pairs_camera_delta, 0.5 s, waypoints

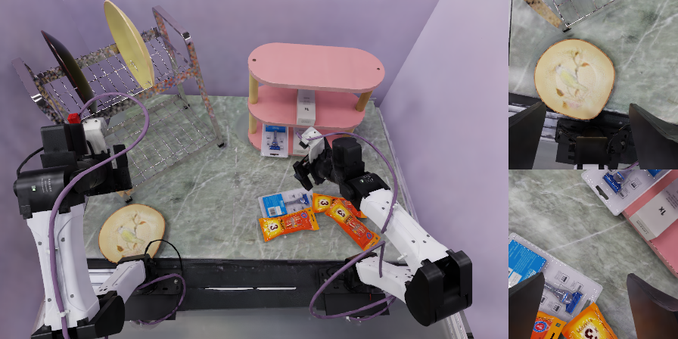R 156 -9 901, -54 -29 79, 70 -67 23, 76. L -342 29 706, -13 -13 98, 98 -14 11, 77. Camera 941, 2 -52 -85

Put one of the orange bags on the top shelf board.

R: position x=-13 y=+75 z=+6 rotation rx=-6.6 ry=-10.5 rz=-27.3 grip=+5 | L: position x=+0 y=+0 z=+0 rotation rx=+0.0 ry=+0.1 rz=+0.0 grip=+1
